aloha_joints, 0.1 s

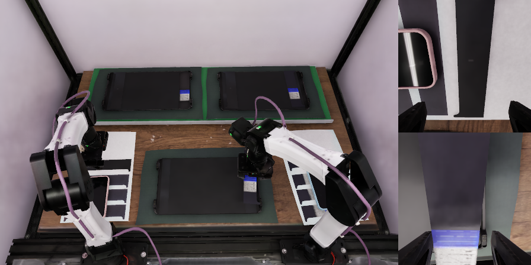R joints 38 95 70 -67 -1 43, 220 -132 83, -4 -2 -100, -10 -99 3, 51. L joints 13 101 73 -63 1 -78, 303 376 76, -1 0 -100, 100 2 -1, 71. Camera -161 38 953, 54 0 -84, -2 -100 -1
[0.227, 1.755, 1.281, -1.104, 0.012, -1.359, 0.81, 0.657, 1.664, 1.214, -1.169, -0.015, 0.754, 0.58]

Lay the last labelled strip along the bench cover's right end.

[0.227, 1.755, 1.281, -1.104, 0.012, -1.359, 0.80, 0.706, 1.634, 1.162, -1.111, -0.008, 0.707, 0.47]
